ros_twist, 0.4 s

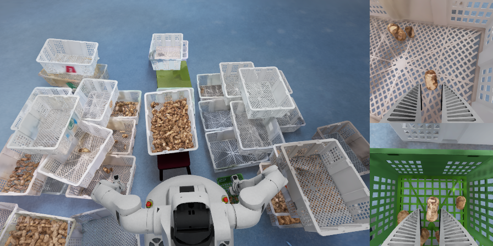R 281 -363 46, 16 3 -99, 16 -99 0, 40. L 366 549 47, 35 22 -91, 17 -97 -17, 41. Camera -90 25 1659, 54 -2 -84, -5 -100 0

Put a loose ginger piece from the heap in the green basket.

right_twist: {linear: {x: 0.006, y: 0.005, z: 0.142}, angular: {x: 0.00, y: 0.00, z: 0.00}}
right_gripper: {position: 0.042}
left_twist: {linear: {x: -0.001, y: -0.003, z: 0.071}, angular: {x: 0.00, y: 0.00, z: 0.00}}
left_gripper: {position: 0.043}
